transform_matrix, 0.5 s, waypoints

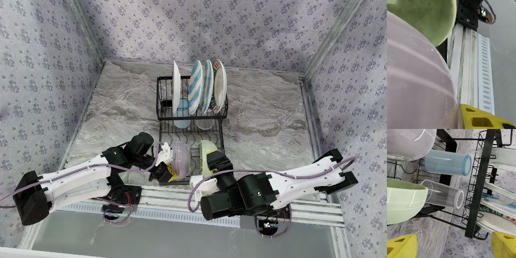R 71 -66 272, 78 43 -45, 38 24 89, 55. L 66 63 118, -14 -86 -49, -90 -10 43, 7. Camera -195 -22 947, 49 3 -87, 9 -100 1
right matrix: -0.492 0.379 0.784 0.071 0.870 0.243 0.429 -0.066 -0.028 0.893 -0.450 0.272; gripper: 0.055
left matrix: 0.416 -0.898 -0.139 0.066 -0.503 -0.100 -0.859 0.063 0.758 0.427 -0.493 0.118; gripper: 0.007

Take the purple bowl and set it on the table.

right matrix: -0.491 0.378 0.785 0.070 0.871 0.242 0.428 -0.066 -0.028 0.894 -0.448 0.272; gripper: 0.054
left matrix: 0.411 -0.901 -0.137 0.066 -0.496 -0.095 -0.863 0.062 0.765 0.422 -0.486 0.119; gripper: 0.000
